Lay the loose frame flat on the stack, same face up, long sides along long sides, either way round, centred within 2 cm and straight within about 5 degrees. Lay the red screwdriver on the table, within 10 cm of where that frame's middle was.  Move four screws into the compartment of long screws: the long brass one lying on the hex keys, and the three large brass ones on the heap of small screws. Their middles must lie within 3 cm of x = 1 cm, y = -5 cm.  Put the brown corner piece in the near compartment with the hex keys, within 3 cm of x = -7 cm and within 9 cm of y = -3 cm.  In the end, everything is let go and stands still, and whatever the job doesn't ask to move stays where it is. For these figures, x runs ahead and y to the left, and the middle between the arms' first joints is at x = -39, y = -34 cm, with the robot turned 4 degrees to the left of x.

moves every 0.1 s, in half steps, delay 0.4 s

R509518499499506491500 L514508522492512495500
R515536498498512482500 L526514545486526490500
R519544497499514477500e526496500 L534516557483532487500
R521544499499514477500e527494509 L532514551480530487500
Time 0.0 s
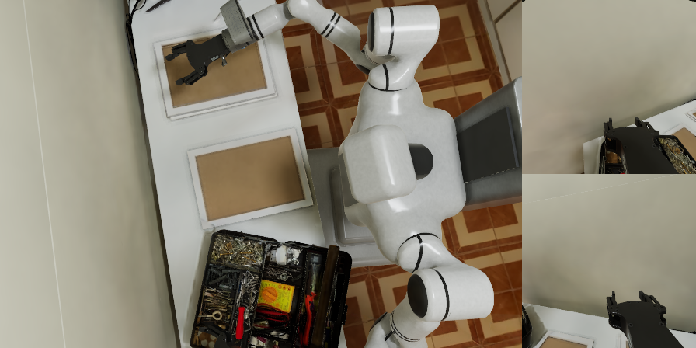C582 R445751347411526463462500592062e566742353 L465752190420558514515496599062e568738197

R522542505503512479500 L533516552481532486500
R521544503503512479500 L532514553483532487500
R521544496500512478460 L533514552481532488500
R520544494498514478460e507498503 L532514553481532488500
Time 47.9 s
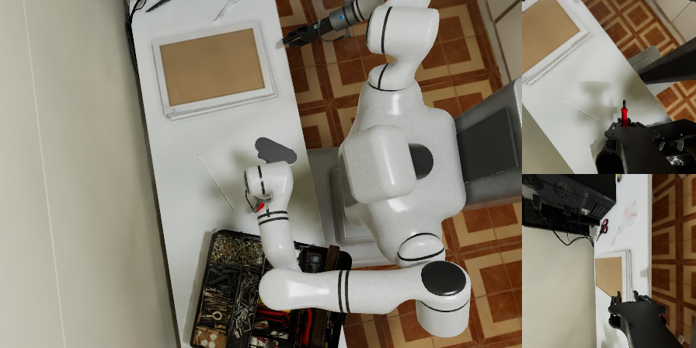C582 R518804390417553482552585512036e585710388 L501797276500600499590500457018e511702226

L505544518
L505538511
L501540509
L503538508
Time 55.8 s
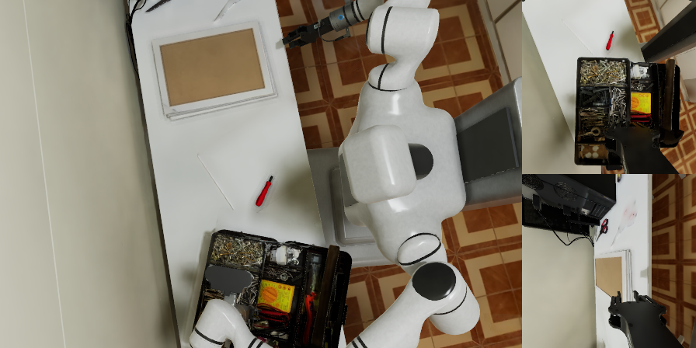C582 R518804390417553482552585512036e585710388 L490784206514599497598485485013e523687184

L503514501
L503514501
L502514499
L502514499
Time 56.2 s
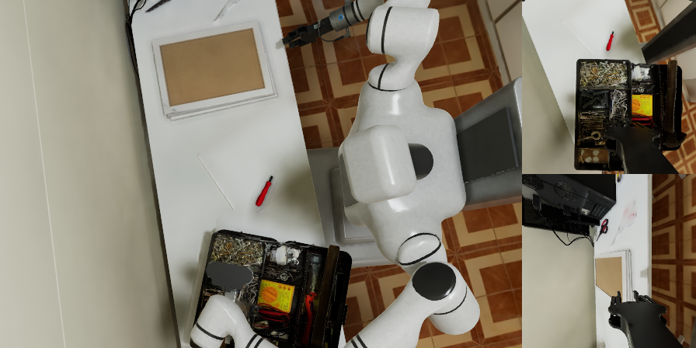C582 R518804390417553482552585512036e585710388 L490785207514599497598485484013e522688185

L502514499
L502510499
L499508498
L499508498
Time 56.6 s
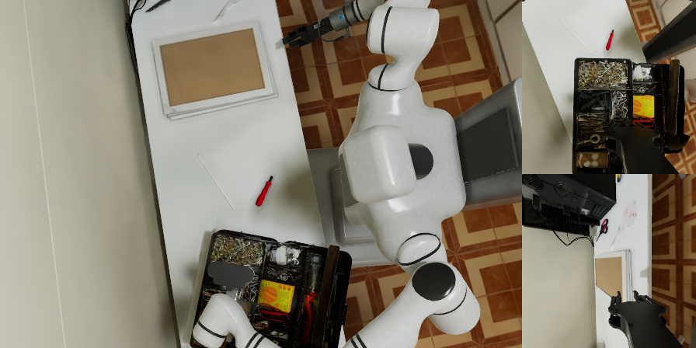C582 R518804390417553482552585512036e585710388 L491788207514599497598485484013e522690185

L502510499
L502512499
L502512499
L502512499
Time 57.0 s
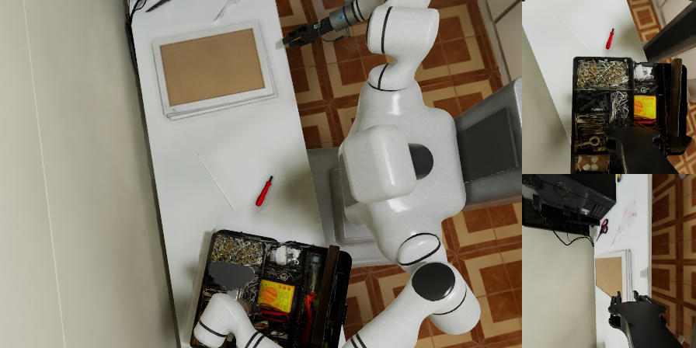C582 R518804390417553482552585512036e585710388 L491790207514599497598485484013e523691185

L500500500
hold
hold
L500498500
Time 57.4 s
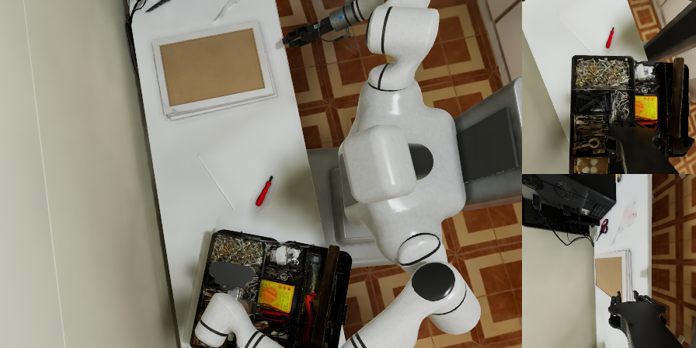C582 R518804390417553482552585512036e585710388 L491791207514599497598485484012e523692185

L500496500
hold
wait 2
L500500500
L500502500
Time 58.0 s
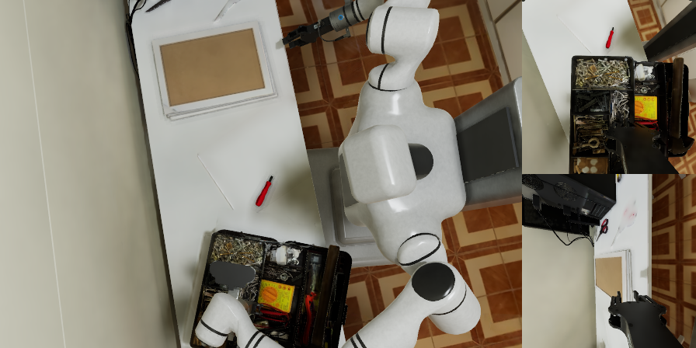C582 R518804390417553482552585512036e585710388 L492791207514599497598485484012e523691185

L500504500
L500504500
L500504500500500500489
L502504499500500500489
L501502497500500500495
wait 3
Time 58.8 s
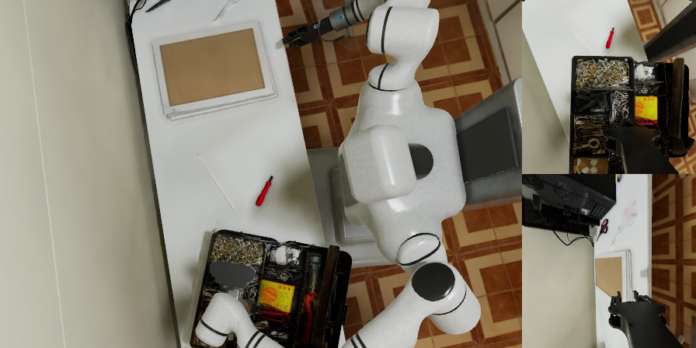C582 R518804390417553482552585512036e585710388 L492791208514599497598486484004e523692185

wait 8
L497476502
L492452503
L482452505498490501498
L479466501498482501498
L479482501499472503498
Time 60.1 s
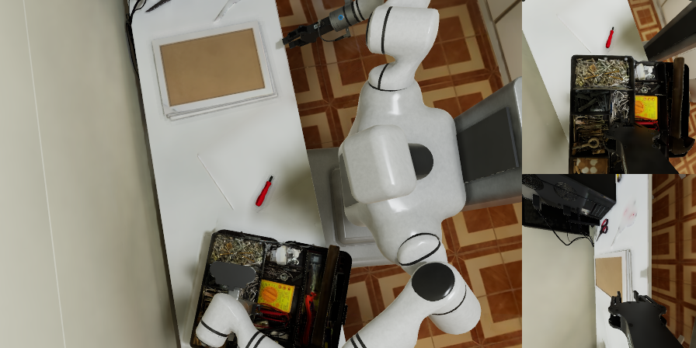C582 R518804390417553482552585512036e585710388 L492791207514599497598485484003e523691185

L481490500499464506498
L482496502499464506498
L482498502498466504498
L481500500498464504498
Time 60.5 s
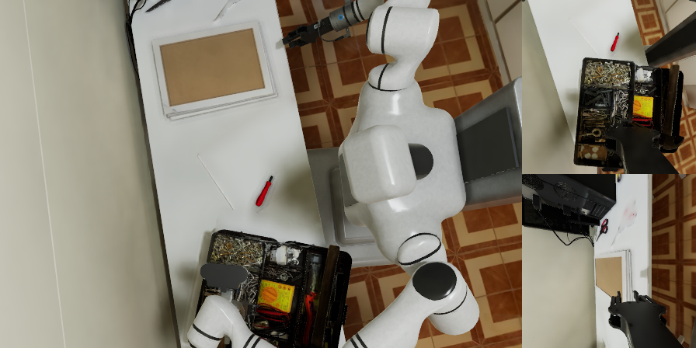C582 R518804390417553482552585512036e585710388 L489783207514599498599486494003e522687185

L479500504499464503498
L479500504499466503498
L480500506499464506498
L480500506499464506498
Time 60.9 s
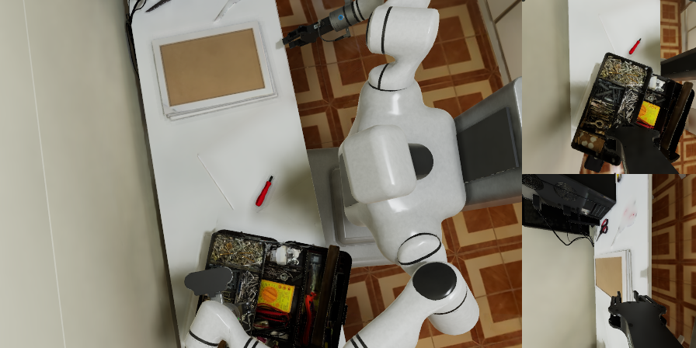C582 R518804390417553482552585512036e585710388 L485783207511599499597489521003e522687185

L479498501498466504498e498512504
L478498500498466504498e497514507
L485502502499464503498
L485502502499464503498
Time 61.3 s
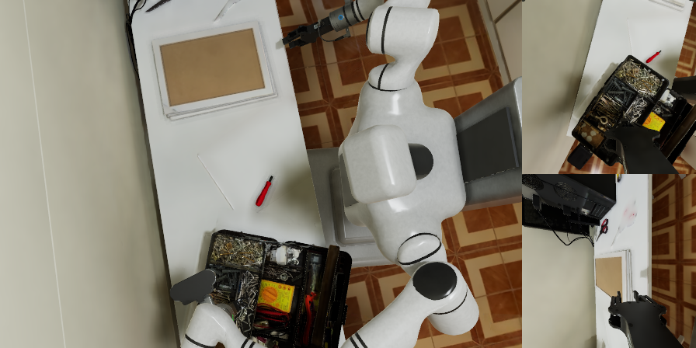C582 R518804390417553482552585512036e585710388 L481783207509600501588492547003e521687186

L481502503498466504498
L479500504498466504498
L479500504498464504498
L479500501498464504498
